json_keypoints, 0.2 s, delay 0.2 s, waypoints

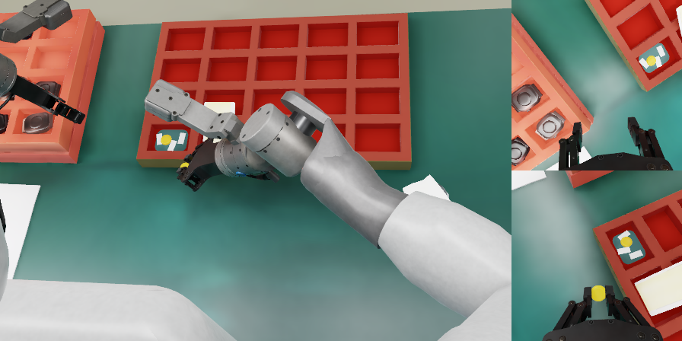R 390 72 78, 20 67 -71, 93 -35 -7, 17. L 458 267 142, 22 -13 -97, -49 -87 0, 59. Camera 19 -203 874, 41 19 -89, 9 -98 -16
{"right": {"points": [366.2, -9.2, 164.0, 372.7, 78.1, 79.8, 407.3, 65.0, 77.1]}, "left": {"points": [431.5, 282.0, 258.2, 439.0, 232.4, 142.3, 477.4, 301.0, 142.1]}}

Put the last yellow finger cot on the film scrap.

{"right": {"points": [409.6, 39.9, 162.9, 430.8, 124.6, 78.8, 461.0, 109.5, 78.1]}, "left": {"points": [431.9, 282.0, 259.1, 439.6, 231.5, 143.5, 478.5, 301.2, 143.1]}}
